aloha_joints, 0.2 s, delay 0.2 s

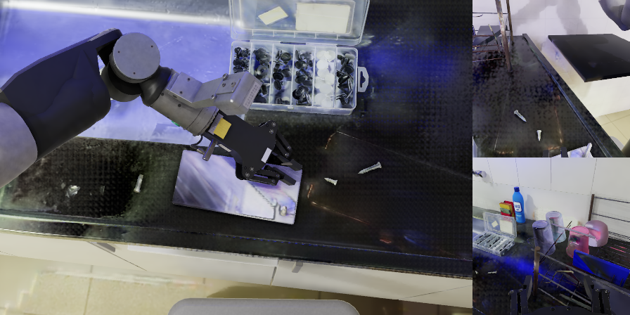R joints -50 29 92 -123 53 44 65, 258 -439 240, 90 33 -27, 34 -94 -1, 70. L joints -97 30 128 -79 -79 -18 -63, 365 -31 43, -40 -80 -46, -90 42 6, 16. Camera 157 9 861, 27 4 -96, 2 -100 -4
[-1.698, 0.522, 2.231, -1.378, -1.378, -0.322, -1.101, 0.23, -0.873, 0.515, 1.602, -2.154, 0.917, 0.761, 1.126, 1.00]

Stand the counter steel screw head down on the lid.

[-1.738, 0.494, 2.240, -1.409, -1.361, -0.263, -1.013, 0.23, -0.873, 0.515, 1.602, -2.154, 0.917, 0.761, 1.126, 1.00]
